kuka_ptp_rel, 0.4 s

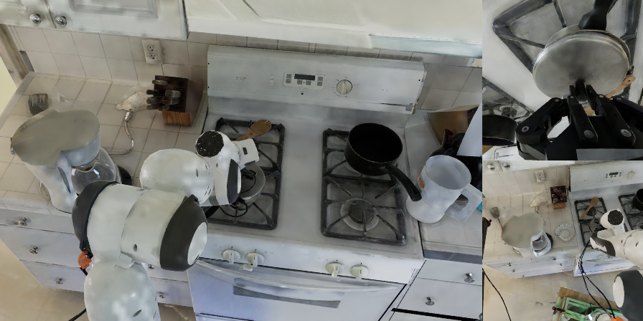R joints 25 9 -15 -136 -19 173 30, 604 121 123, 47 1 -88, -1 100 0, 22. Camera -83 -271 1201, 53 30 -79, 51 -86 1

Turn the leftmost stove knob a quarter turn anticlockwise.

PTP_REL {A1 0.19, A2 -0.02, A3 -0.15, A4 0.03, A5 -0.03, A6 -0.42, A7 -0.16}
GRIP(43.3)
